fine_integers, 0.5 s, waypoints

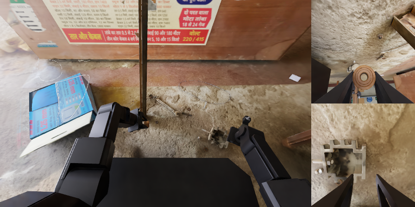R 415 -362 100, 17 -9 -98, -45 -89 0, 38. L 482 81 140, 9 -60 -80, 100 8 6, 34. Base. Camera 218 25 802, 50 1 -86, 0 -100 -1
41462,-36155,10049,29990,-7197,2874,3757,48220,8123,13979,17688,18717,-5316,3378,0,0,0

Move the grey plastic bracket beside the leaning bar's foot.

42607,-36668,4289,30046,-7328,2796,3782,48227,8111,13975,17681,18718,-5315,0,-11,-14,6
